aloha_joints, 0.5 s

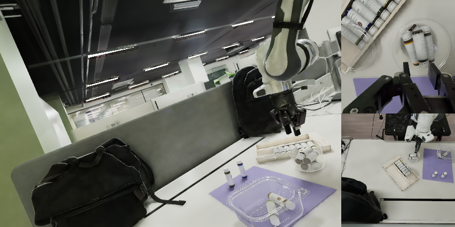R joints -34 9 22 -146 -12 158 -79, 463 -88 144, 6 -5 -100, -97 23 -7, 29. Camera 41 584 413, 89 -45 -5, -44 -82 -36
[-0.585, 0.152, 0.385, -2.553, -0.205, 2.751, -1.371, 0.35]

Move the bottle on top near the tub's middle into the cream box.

[-0.630, 0.175, 0.413, -2.542, -0.141, 2.709, -1.609, 0.35]
